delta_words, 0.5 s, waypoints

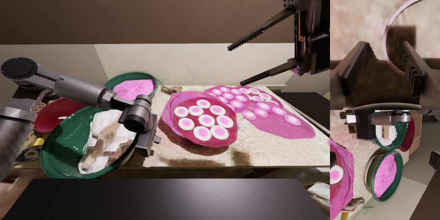R 172 101 241, -78 61 13, -60 -79 10, 91. L -76 519 244, -3 100 1, -16 0 -99, 31. Base. Head 0 45. Camera 537, 0 71 70, 100 0 0

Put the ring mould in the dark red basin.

R right 0 tipaway 0 open 1 L down 6 away 1 tipnear 1 close 1 B500500500 E500499
